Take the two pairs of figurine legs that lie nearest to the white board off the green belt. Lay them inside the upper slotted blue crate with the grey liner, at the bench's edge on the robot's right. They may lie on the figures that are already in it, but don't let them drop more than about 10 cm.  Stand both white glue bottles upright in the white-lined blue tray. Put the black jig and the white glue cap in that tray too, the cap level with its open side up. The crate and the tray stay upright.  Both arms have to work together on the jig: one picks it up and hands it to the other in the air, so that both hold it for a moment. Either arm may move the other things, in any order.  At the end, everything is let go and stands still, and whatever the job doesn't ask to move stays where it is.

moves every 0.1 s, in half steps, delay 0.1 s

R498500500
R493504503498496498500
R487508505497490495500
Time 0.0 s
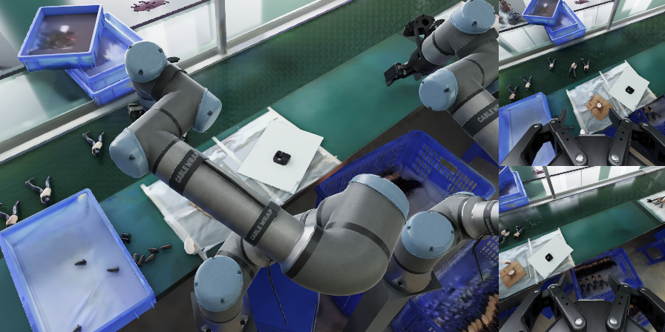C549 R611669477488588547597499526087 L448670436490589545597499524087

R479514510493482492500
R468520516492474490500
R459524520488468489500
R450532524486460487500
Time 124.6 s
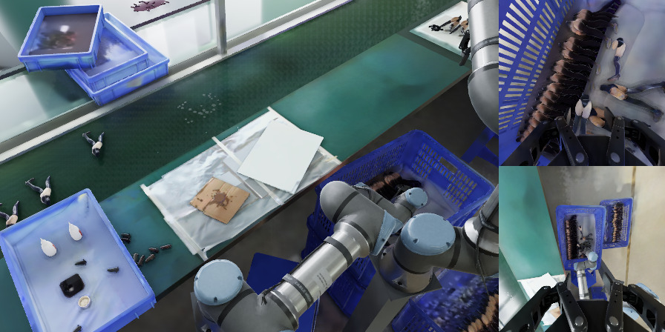C549 R674676498487598489554498416070 L648856487491593537581528448072

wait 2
L502482502
L509430508
L517356516
L521274519
L516300514
L510256508
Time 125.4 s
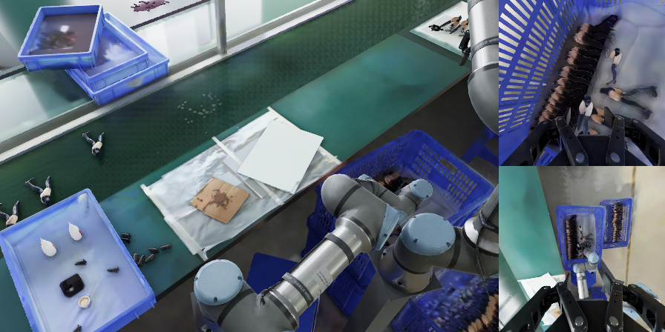C549 R674676498487598489554498416070 L650841488491593537581528448072

L498228498
L497280495
L486266487
L481282482
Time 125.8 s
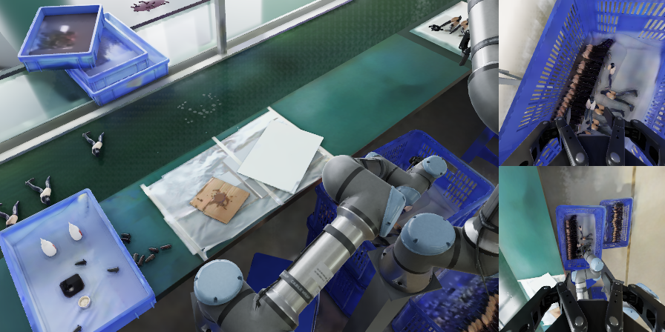C549 R674676498487598489554498416070 L651812489491593537581528448072

L480316479
L483368484
L488420487
L493458492
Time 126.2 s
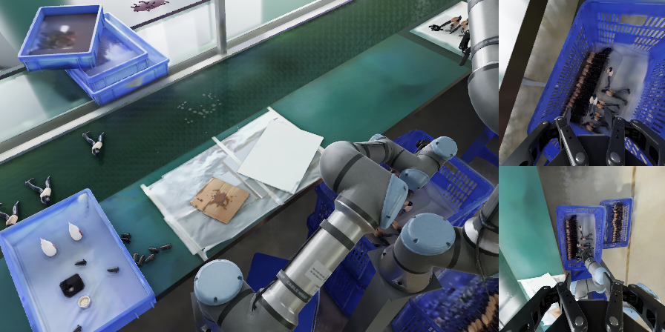C549 R674676498487598489554498416070 L649790487491593537581528448072

L497480495
L498492498
hold
L500506500
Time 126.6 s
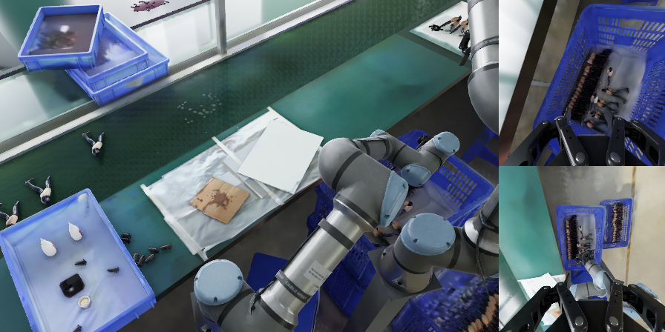C549 R674676498487598489554498416070 L648785486491593537581528448072

L502508500
L502508500
L502508500
L502508500
L500506500
hold
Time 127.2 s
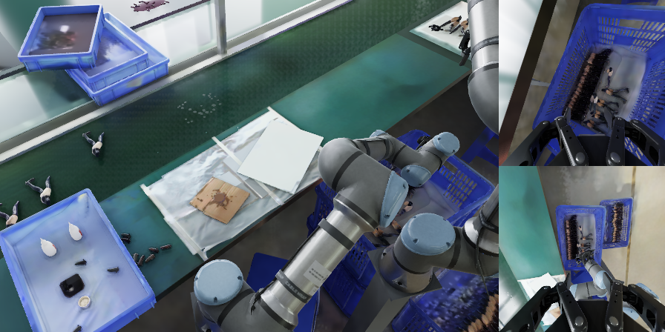C549 R674676498487598489554498416070 L648785486491593537581528448072

hold
hold
hold
hold
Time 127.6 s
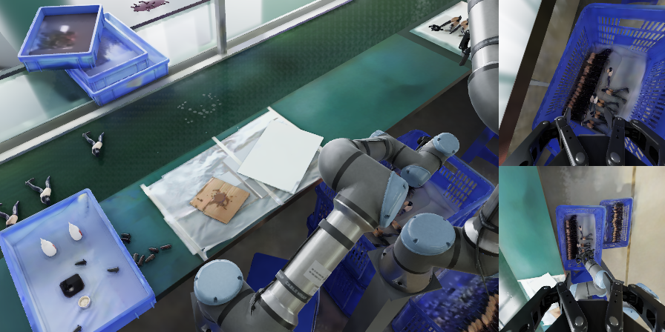C549 R674676498487598489554498416070 L648786486491593537581528448072

hold
hold
hold
hold
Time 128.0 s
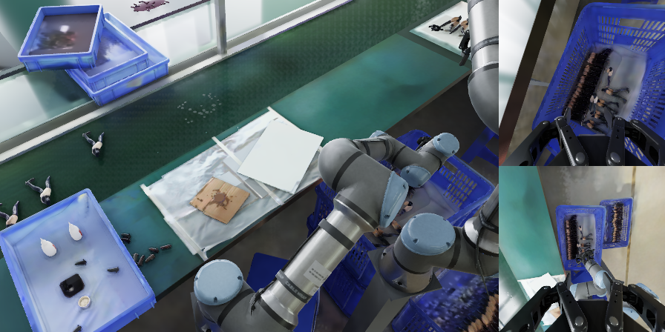C549 R674676498487598489554498416070 L648786486491593537581528448072

hold
L502496502
hold
hold
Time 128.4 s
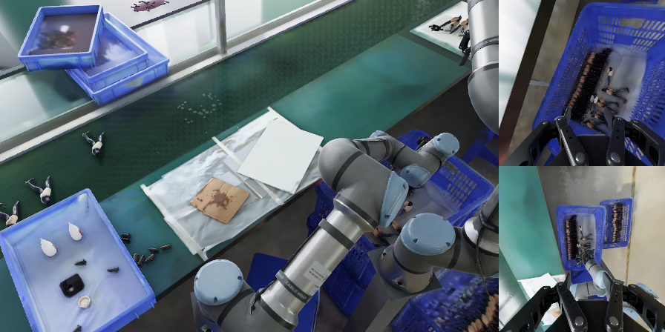C549 R674676498487598489554498416070 L648786486491593537581528448072

done
